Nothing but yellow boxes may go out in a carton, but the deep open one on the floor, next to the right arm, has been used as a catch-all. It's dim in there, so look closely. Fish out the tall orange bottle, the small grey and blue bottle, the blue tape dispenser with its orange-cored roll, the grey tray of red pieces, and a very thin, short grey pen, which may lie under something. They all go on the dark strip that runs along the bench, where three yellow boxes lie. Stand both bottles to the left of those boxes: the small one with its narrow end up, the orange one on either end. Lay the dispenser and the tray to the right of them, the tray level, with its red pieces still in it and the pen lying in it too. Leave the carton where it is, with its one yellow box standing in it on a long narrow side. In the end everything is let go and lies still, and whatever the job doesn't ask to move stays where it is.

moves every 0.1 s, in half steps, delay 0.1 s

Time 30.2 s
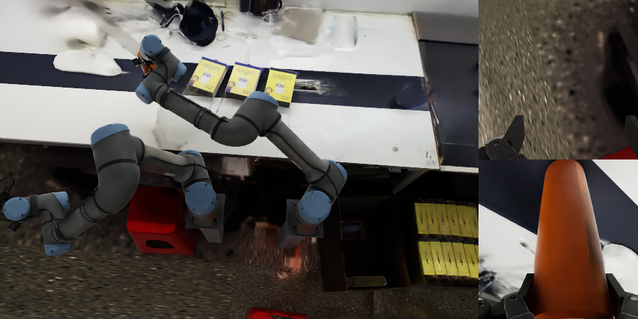C568 R392818503469584544419500442064 L278843326455588513539507592088

R500500500500500500524
R500500500500500500524
R500500500500500500518
hold
hold
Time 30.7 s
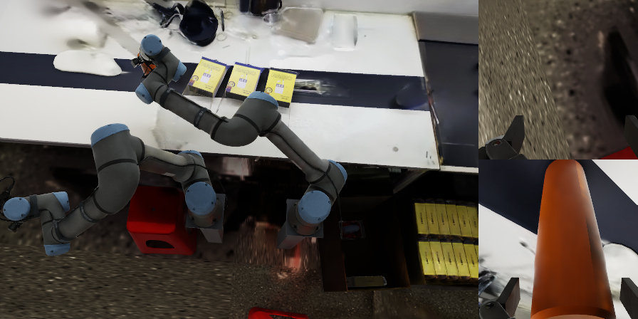C568 R392817503468584544419500442088 L278843326455588513539507592088

R509478487
R517456477
R530426462
R536412458502498504500
R546422463502496508460
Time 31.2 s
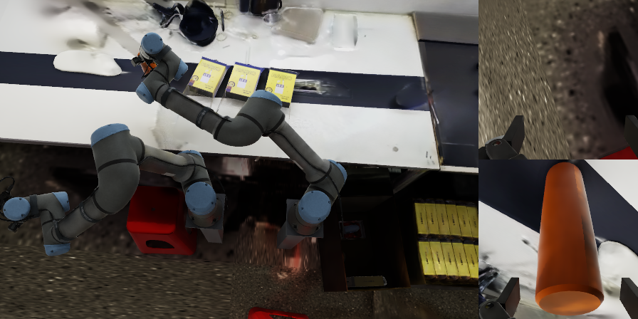C568 R395810498468584544419500442088 L278843326455588513539507592088

R548434473503492512460
R533462488502494508460
R516482495502496502475
R500498500500500500491
hold
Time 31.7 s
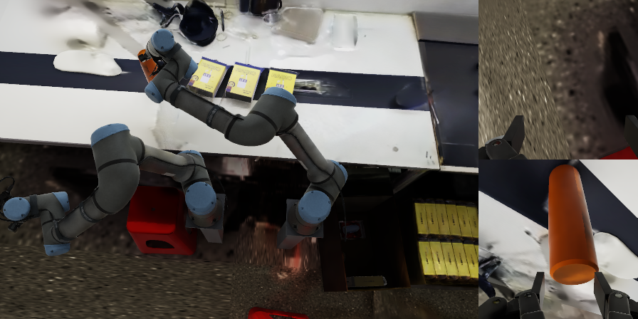C568 R402799494463581544421497439045 L278843326455588513539507592088

hold
hold
hold
R513502509
R546508531500504496500
R598518560498510492500
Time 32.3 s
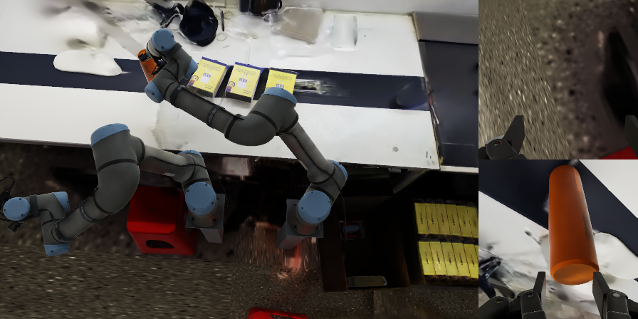C568 R403800495463582544421497439044 L278843326455588513539507592088

R658524587495514488500
R715532607493518486500
R765542614489522485500
R813548609487528483500
R714532565489518489500
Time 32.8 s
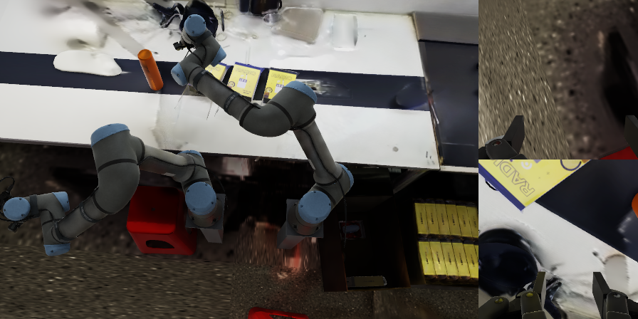C568 R447808516477587544413502450044 L278843326455588513539507592088

R741536550489520487500
R795544536485524487500
R766538532487522489500
R775538503483522491500
R817548473479526489500
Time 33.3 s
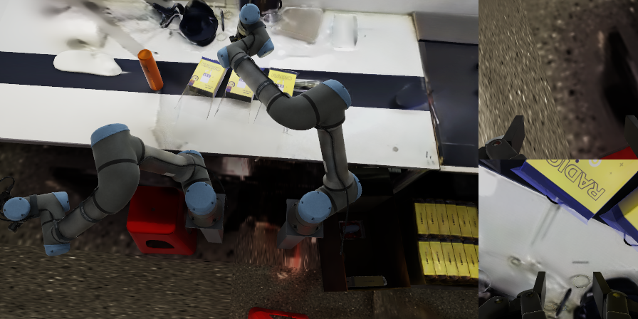C568 R506817526493593537407507465044 L278843326455588513539507592088

R787544473481524491500
R779542439482524493500
R808550395478528493500
R775544403480526495500
R755540374480526497500
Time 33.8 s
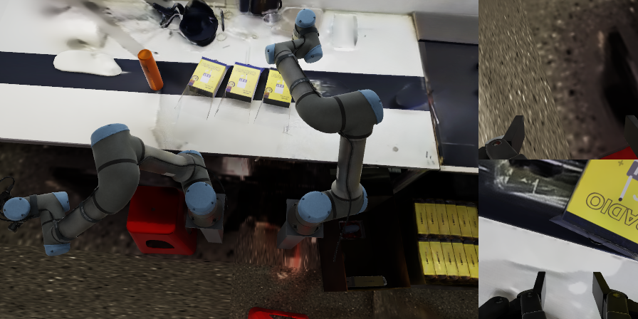C568 R576829513506598521402510484044 L278843326455588513539507592088

R762548332476528501500
R735544346478526501500
R700538326480524503500
R692544288478528505500
R671538307480524505500
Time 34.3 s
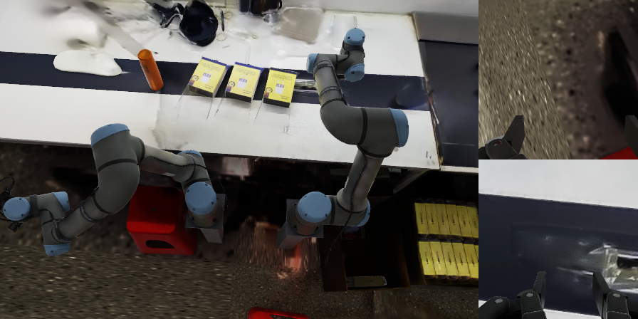C568 R625838480508600503400508502044 L278843326455588513539507592088

R635534306483524509500
R619538278481526511500
R604534301485524509500
R571530313487522509500
R554530302487522511500
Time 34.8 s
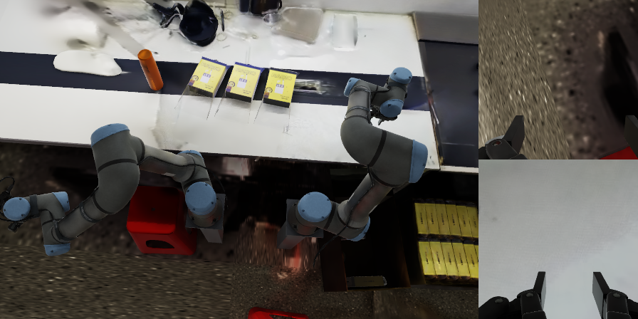C568 R656847433500599487402503521044 L278843326455588513539507592088

R558540236483530517500
R526532270487526517500
R506528305489524515500
R493520346491518513500
R489514388494514508500
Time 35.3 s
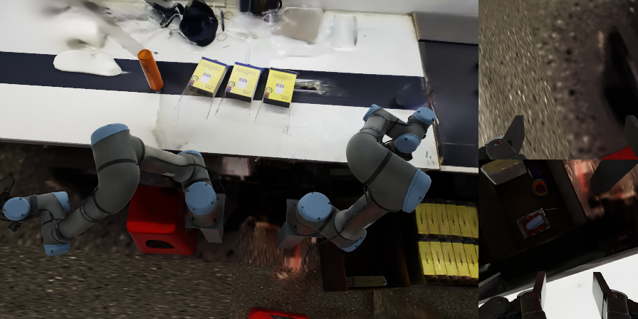C568 R664855385486597478408496539044 L278843326455588513539507592088

R490508432498508506500
R494504472
R498500494
hold
hold
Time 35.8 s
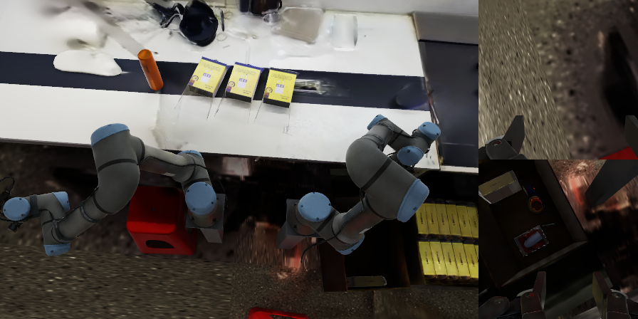C568 R663856373481596477410493544044 L278843326455588513539507592088

hold
R504508496
R517534487498502502500
R534574472498506506500
R549618453498510508500
R556652432501512510500
R553680409501514512500
R537702384501514516500
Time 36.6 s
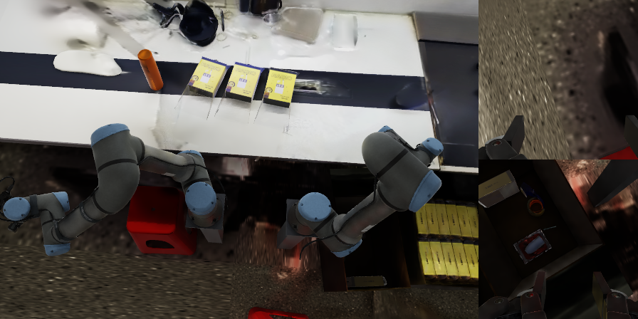C568 R671878364475594478414489549044 L278843326455588513539507592088

R518712369503516516500
R491718358505516516500
R465712356505516514500
R444696361505516514500
R428672374507514512500
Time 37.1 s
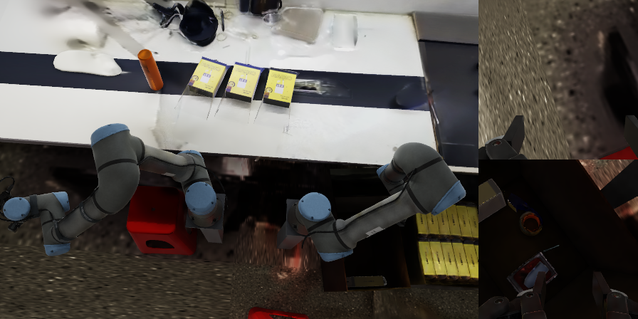C568 R671925334462591485422478559044 L278843326455588513539507592088

R426642396507512510500
R433606424504508508500
R453566453502506506500
R479530479
R496508494
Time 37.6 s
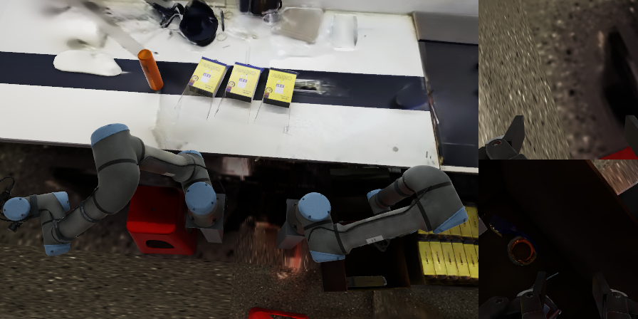C568 R657951315455589491429471564044 L278843326455588513539507592088

hold
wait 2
R506512500
R518542495498498496500
R531584490494498494500
R543628481492496492500
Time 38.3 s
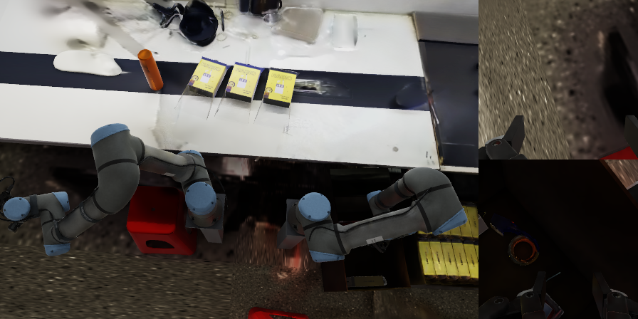C568 R659956314456590491428472563044 L278843326455588513539507592088

R547664477490496493500
R538690468490496493500
R524704462487496491500
R505708458487496491500
R487702455487496491500
